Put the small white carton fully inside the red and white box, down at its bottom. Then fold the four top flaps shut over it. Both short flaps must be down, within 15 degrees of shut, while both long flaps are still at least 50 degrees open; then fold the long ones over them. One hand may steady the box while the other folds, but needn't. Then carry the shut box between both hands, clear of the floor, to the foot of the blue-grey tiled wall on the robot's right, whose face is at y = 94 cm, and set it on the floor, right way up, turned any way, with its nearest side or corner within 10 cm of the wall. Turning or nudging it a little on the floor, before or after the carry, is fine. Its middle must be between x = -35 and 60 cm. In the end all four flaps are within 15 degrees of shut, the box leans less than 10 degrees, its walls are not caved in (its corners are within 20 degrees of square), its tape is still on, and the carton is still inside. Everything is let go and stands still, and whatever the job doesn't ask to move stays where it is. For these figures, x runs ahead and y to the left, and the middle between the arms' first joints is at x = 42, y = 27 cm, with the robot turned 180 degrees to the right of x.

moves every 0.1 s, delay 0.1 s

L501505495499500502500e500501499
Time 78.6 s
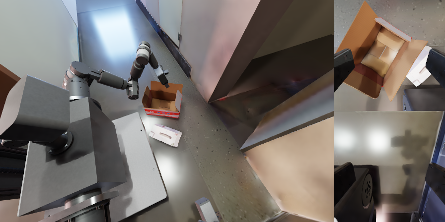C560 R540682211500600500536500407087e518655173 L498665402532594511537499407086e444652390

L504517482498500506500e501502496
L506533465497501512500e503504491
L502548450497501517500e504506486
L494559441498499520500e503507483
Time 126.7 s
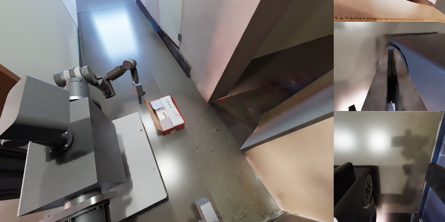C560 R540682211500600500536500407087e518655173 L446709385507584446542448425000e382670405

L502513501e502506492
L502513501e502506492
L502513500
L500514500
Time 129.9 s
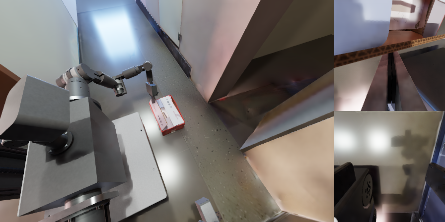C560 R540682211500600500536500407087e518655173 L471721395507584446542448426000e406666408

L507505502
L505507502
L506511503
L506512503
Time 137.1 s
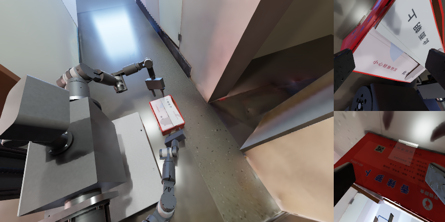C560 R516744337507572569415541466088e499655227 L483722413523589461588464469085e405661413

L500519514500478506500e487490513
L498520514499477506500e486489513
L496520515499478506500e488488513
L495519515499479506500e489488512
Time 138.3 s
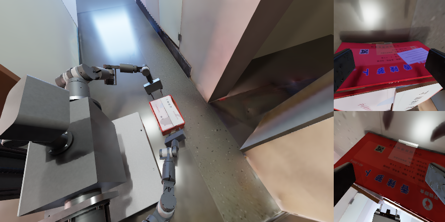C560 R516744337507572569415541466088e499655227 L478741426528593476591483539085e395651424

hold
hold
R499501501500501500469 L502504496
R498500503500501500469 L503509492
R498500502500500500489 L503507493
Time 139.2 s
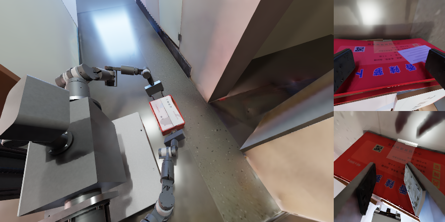C560 R516745338507572569415540467022e498655228 L480744422528593476590482539085e396654422

R499499501500500500491 L504501492
L504500492499501500500
L503500492
L503500493
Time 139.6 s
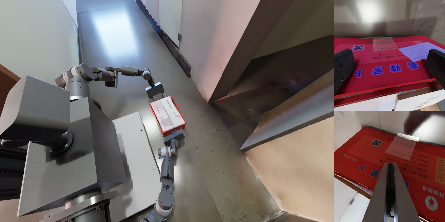C560 R516745339508572569415541467000e497655228 L482744418528592475591482538085e397655421

L502500496
R500499500 L501498497
R500497500 L501497496
R500493501 L501493497
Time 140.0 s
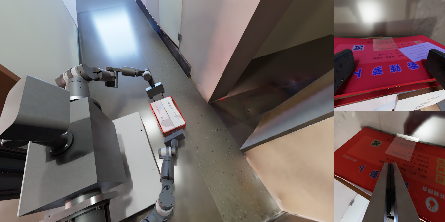C560 R516745338508573568415540467000e498655228 L482744417528593475591483538085e397655421

R500489501 L501489499
R499485501 L500486499
R500482501 L500484498
R500489501 L501490499
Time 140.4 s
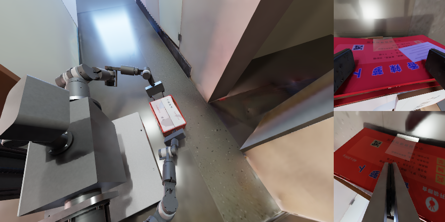C560 R516740338508573568415540467000e501655225 L482739417528593475591483538085e396653423

R500497501 L501498499
L500500498
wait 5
R502498496 L503499493
R504496491 L505497488499500499500
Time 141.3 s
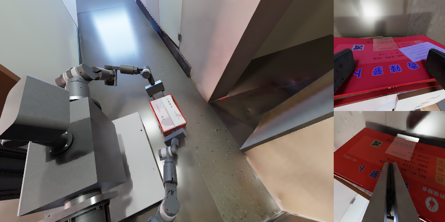C560 R516738337508573568415540467000e503655223 L482737417528593475591483538085e396653423

R506497489 L506497486
R507497489 L506498486498500499500
R506496489500499500500 L506497486
R505496490 L506497485
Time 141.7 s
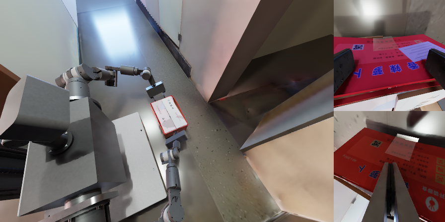C560 R519737333508573568415540466000e507655218 L485736412529592474591482538085e397654422

R506496490 L506497485498500500500
R506497490 L505497487
R506497490 L506498486
R506497489 L506499486499500499500
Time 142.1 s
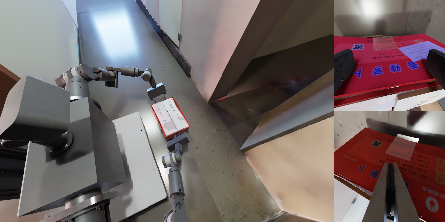C560 R522737328507573568415540466000e510655212 L487736407529592473591483539085e398655421

R507498489501499500500 L506499486
R507498490 L506499485498500499500
R506498489 L506499485
R506497489 L506499486
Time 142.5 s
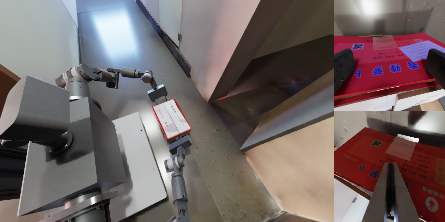C560 R525736322507573568416541465000e513655207 L490735401530591472590483539085e399656420

R507498489 L506498486498500499500
R505498493 L505498489
R504498493 L505499489
R505498490500499501500 L506500487499500500500
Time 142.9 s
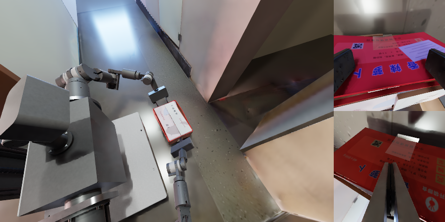C560 R527736318507573568416541465000e515654203 L492735397531590470590483540085e401658418

R506499489 L507500485498500499500
R507498490e500503489 L506499486
R507498489499500500500e500504488 L506499486
R505499489 L506500485498500499500
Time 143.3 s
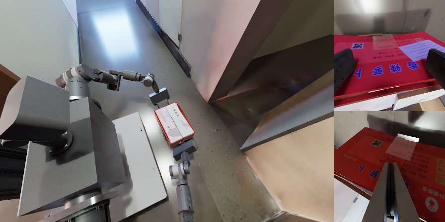C560 R530735313506574567416540464000e517653198 L494735391531590469590483540085e403659417

R506499489 L506500485
R505499493 L505499489
R504499493499500501500 L505499489
R505498490 L506500487498500499500
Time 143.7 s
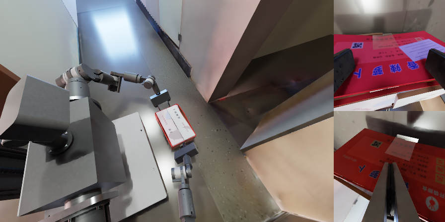C560 R532736308506575566416539463000e519653194 L496735387532589468590483541085e405661415

R507498489499501501500e502500491 L506499486
R507498489 L506499485
R506498489499500501500 L507500486498500499500
R506499489498500501500 L507499486
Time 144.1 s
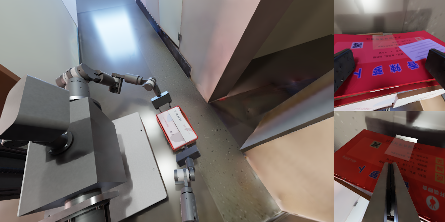C560 R535735303505576565415537463000e520652191 L499735381533588467589483541085e407662413

R507499490 L506499485
R505499493499500501500e498504493 L505499489
R504498492e497505493 L505499489498500499500
R504499490499501501500 L506500487
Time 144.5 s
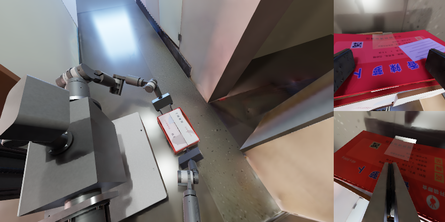C560 R538735299504578563415536461000e521650189 L501735377533588465589483542085e409664411

R506499489 L506500485
R506498489499500501500 L506499486
R507498489498500501500 L506499486498500499500
R507498490e498503493 L507499485
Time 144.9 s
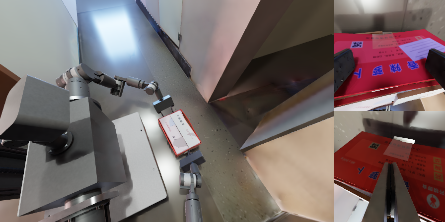C560 R540735293504579561414534461000e522650185 L504735371534587464589482542085e411665408

R506499489499501501500e497505492 L506499485
R504500492 L504499489498500499500
R504499493499500501500 L504499490
R505498490 L505499487
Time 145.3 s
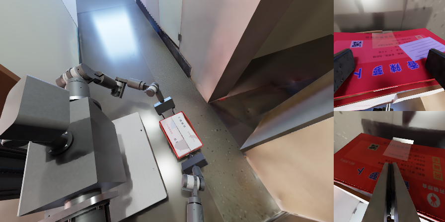C560 R543735288503581559414532460000e522650182 L506735366535586463589482542085e413667406

R506498489498500500500e498503493 L506500485
R507499489e497504494 L507500485498500499500
R506499489499501501500 L507499486
R506499489498501502500 L506499485
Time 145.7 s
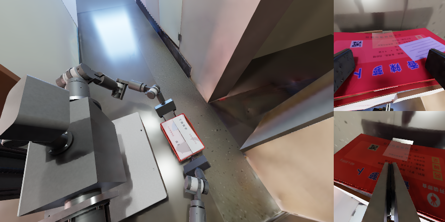C560 R546735284503582557414531459000e522650180 L508736361535585462589483543085e415668403

R506499489 L506499485498500499500
R504499493 L504499490
R504499492499500500500e497505496 L504499489
R505499490498500501500e497504495 L505499486
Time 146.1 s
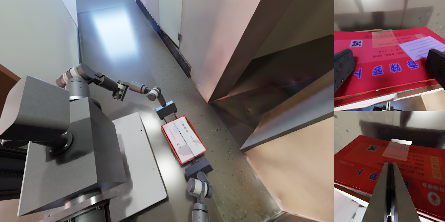C560 R548735279502584555414529459000e522649177 L510736356536585461589483543085e416669401

R505500489 L506499485498500499500
R506499489499501501500 L506499486
R506498489498501501500 L506499485
R506499489 L506499485498499499500
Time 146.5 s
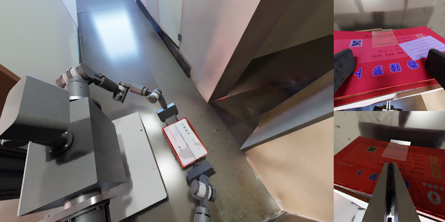C560 R550735274501585552413526459000e521649175 L512736351536584460588483543085e418670398

R506499489499500500500 L506499486
R504499493 L504499489
R504499493499500501500e497505498 L504499489
R505499489e496505497 L505499486498500499500
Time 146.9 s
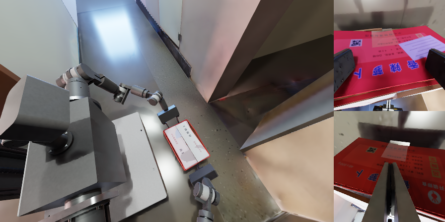C560 R553735269501586551413526458000e522648173 L514736346537583459588483544085e420671395

R504499489498500501500 L505498485
R505499489 L505499485
R506499489499500501500 L506499485498499500500
R505499488498501501500 L506498485
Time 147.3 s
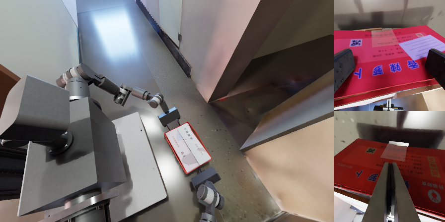C560 R555735264499588548413523457000e521649171 L516736341538582458588483544085e422671391

R505499489 L505499485498500499500
R504499493 L504499489
R503499493499500501500e497504499 L504499489
R504499490498500501500e497504499 L505499487
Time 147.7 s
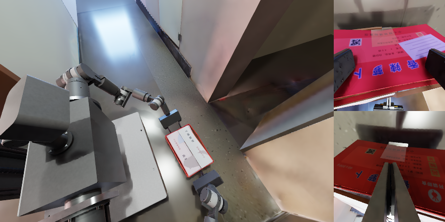C560 R558734259499589546413522456000e521648170 L518736335538581456588483545085e424672388

R504499489 L505499486498500499500
R505499489499500501500 L505498485
R505500488498500501500 L505499484
R505499488 L505499485498499499500
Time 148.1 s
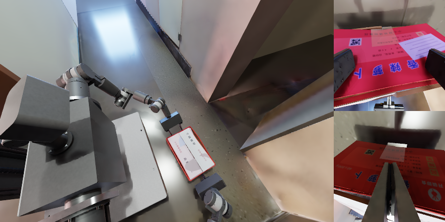C560 R559735254498590544412520456000e521648169 L520736330539581455588483545085e425672385

R505499489498500501500 L505498485
R503499493 L503499489
R503499493e497504498 L503499489
R504499489499500500500e497504497 L505499486498500499500
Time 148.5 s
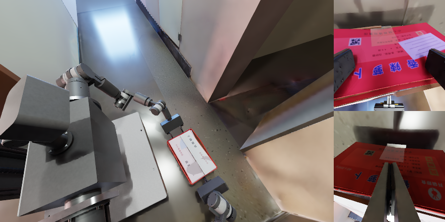C560 R562734249497591541412518455000e521647168 L522736325540580455587483546085e427673382

R504500488498500501500 L505499485
R504500489 L504499485
R504499489498501501500 L505499485498499499500
R504500488 L505499485
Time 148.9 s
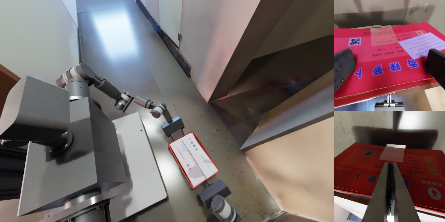C560 R564735243497592539412516455000e521648166 L523737320540579453587483546085e429673378

R504500489499500500500 L504499485
R503499492 L503499489
R503500492499500501500 L504499489498500499500
R504501490498500501500e499503502 L505500486
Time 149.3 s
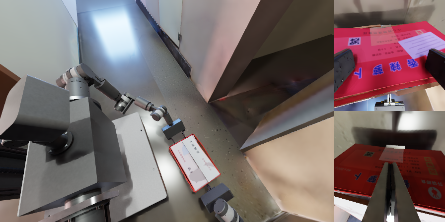C560 R565735238496593537412515454000e521647165 L525737315541578453587483547085e430673374

R504501489e498504501 L504500485
R503501489499500501500 L504500485498500499500
R504501488498500501500 L504500485
R504501489 L504500485
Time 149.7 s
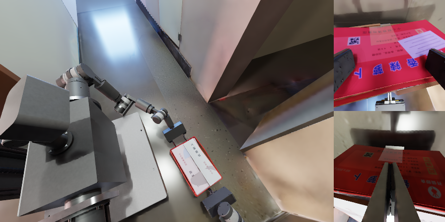C560 R567735232495594534412512453000e521647165 L527738308542577451587483547085e431673370

R504501489498500501500 L504500485498499499500
R503501492 L503500488
R502500492 L503501488e505497497
R503501490499500500500 L504500486e507496496
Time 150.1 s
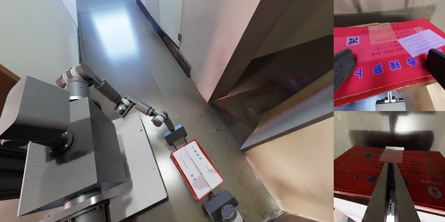C560 R569736228494595532412511453000e521647165 L528739304543576451586483548085e432672367

R504502489498500501500 L504499486498500499500
R503501488 L504500485
R503501489499500500500e498504500 L504500485
R503501489498500500500e498504501 L504500485498500499500
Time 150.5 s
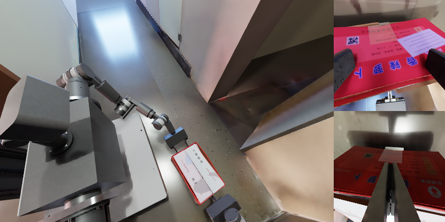C560 R571736223494595529413509452000e521646165 L529739298543575450586483548085e435671364

R503501489498500501500 L504500485
R502501491 L503500488
R502501492499500501500 L503499488
R503501490 L504500486498499499500
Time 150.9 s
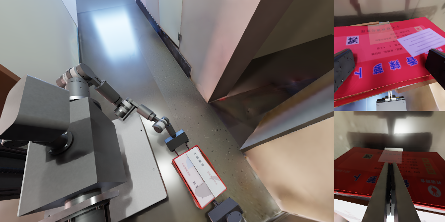C560 R572737218493596527413507452000e521647165 L530740293543574449586483548085e436670360

R504501489498500500500 L504500485
R503501489 L503500485
R503501489499500501500 L504499485498500499500
R503501488498500501500 L504499485
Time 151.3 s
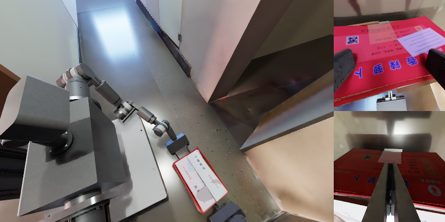C560 R574738211493597524413505451000e521646165 L532741286544572447586483549085e438668356

R503501489 L504500485
R502501492499500501500 L504500488
R501505498e499506507 L502503494
R500509502 L501508498
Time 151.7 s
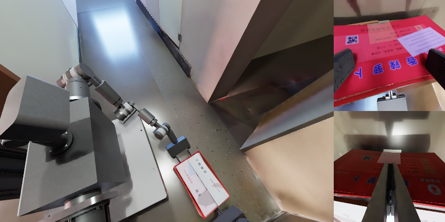C560 R576739208492597522413504451000e522646166 L533742282545572447585484549085e441665353

R499510500 L500508499
R501507498 L501505500
R503505496 L499504502
R505505492 L498503504e492507500
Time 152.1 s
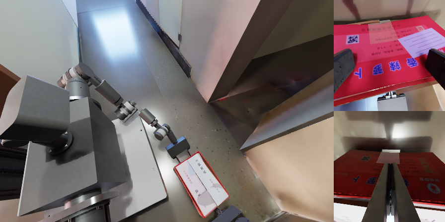C560 R575742207491597522413503451000e522647169 L533745282545572447585483549085e442664354

R506498490500500500514 L496498507e487513505
R506491490500500500512 L493492509
R504481493497501498522 L493480524502499501500
R502473496494501497518 L493470537505499502500
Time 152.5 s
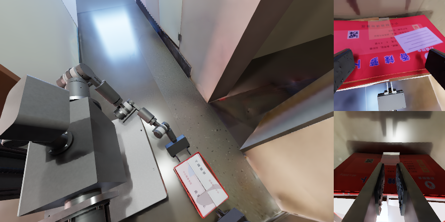C560 R578740205492597522413504451019e523646169 L532740286545571446585483550085e439668357

R499471500494500497524 L493468541506499503500
R496471506494500496520 L493467541506499504500e492505515
R491471515494499496523 L493466540506499503500e493503510
R488471521494500496519e500501501 L494465539506498503500
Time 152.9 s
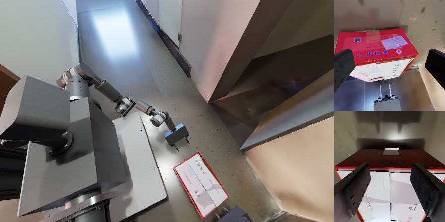C560 R576727207496599514413504452056e522643162 L529726303543577453585483549085e435670368

R487471524494500496524e501503508 L494466540506499503500
R486471525494499497520 L494465540506499503500
R493483514496500498505 L496481522504499502500e503497504
R500496503 L500496505e499502494
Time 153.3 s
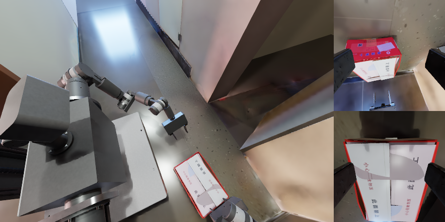C560 R570716217501600506413504451085e523642164 L526712319540583461585482550085e436668375

hold
hold
hold
R498502505e500501503
R492509521499500501500e502505516
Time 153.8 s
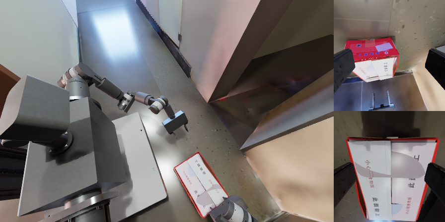C560 R570715218502600505413504451085e524642166 L526711319540583462585482550085e436668375

R483516541498500501500e503508533
R474521559497499500500e501510546
R465522571496499499500e498511557
R458520578497499498500e492510563
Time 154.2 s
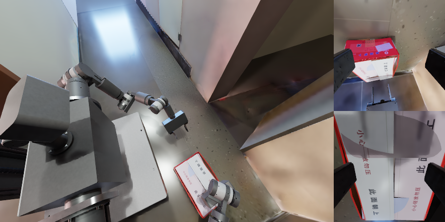C560 R561723237501600501412501452085e524645180 L526711319540583462585482550085e436668375

R453516580498497496500e486507565
R450510578499497495500e481504563
R450505571500498495500e478502557
R455501559501498495500e477500547
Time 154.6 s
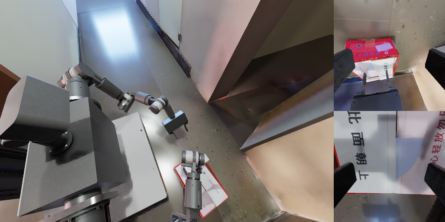C560 R541729270507600498413505451085e518648206 L526711319540583462585482550085e436668375

R465498544502498495500e481499534
R478498527501499497500e488499520
R492499510e495499508
R499499502
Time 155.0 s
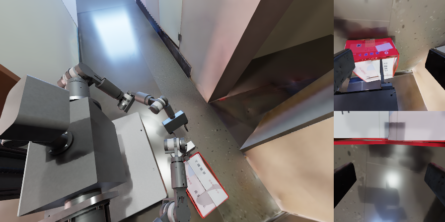C560 R528729286512599499415510449085e511648220 L526711319540583462585482550085e436668375

hold
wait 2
R501506499
R501512499
R501514498
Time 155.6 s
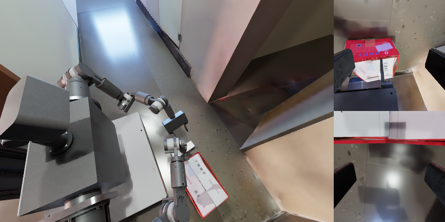C560 R528730286512599499414510449086e510648220 L526711319540583462585482550085e436668375

R501513498
R501511498
R501512498
R501513498
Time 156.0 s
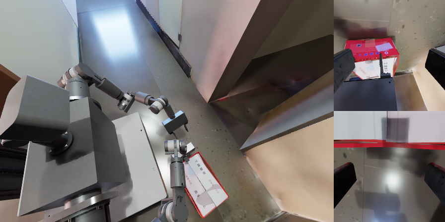C560 R529736285512599499414510449086e509650220 L526711319540583462585482550085e436668375

R501513498
R501514498
R500512498
R502509495
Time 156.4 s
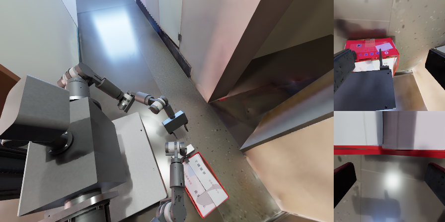C560 R530742284512599499414510450086e507652220 L526711319540583462585482550085e436668375

R505508492
R504505494
R504502493
R506501490
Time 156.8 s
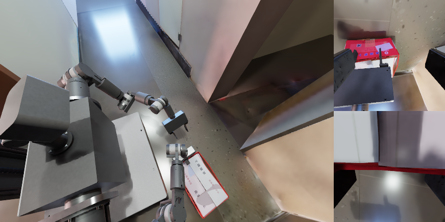C560 R531744282512599499414510449086e508654218 L526711319540583461585482550085e436668375

R507500488
R508500487
R508500487
R508500487499500499500
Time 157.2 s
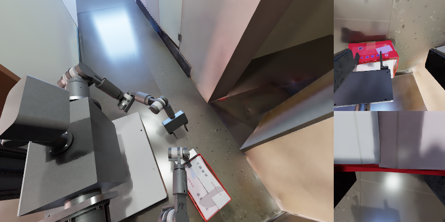C560 R534744277512599499414510449086e510654213 L526711319540583461585482550085e436668375

R508500488
R504500493
R504501493
R506501490
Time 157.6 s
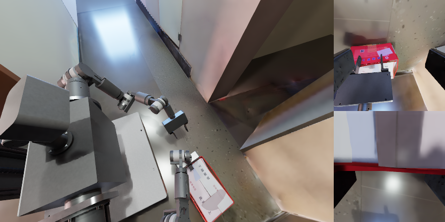C560 R536744273513599499415511449086e512655209 L526711319540583461585482550085e436668375

R508500488
R508500487
R507500487
R507500488499500499500
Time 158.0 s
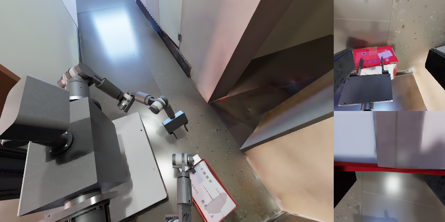C560 R540744268513599499415511449086e514655205 L526711319540583461585482550085e436668375

R508500488
R505500493
R504500492
R506500489e499505492
